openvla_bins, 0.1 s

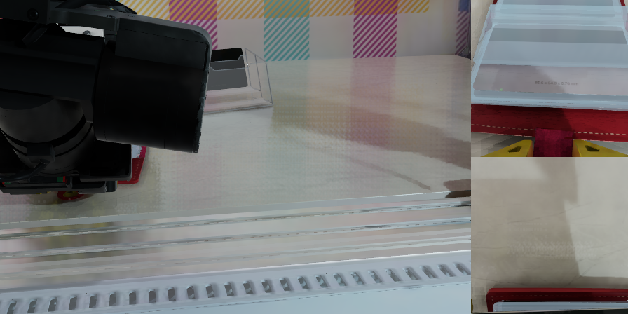R -154 -51 667, 2 95 30, 99 -5 9, 84. L -131 14 509, -10 34 94, 99 -2 11, 20. Camera 180, -1 -95 -30

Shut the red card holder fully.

128 128 128 128 128 128 223 128 128 128 128 128 128 38
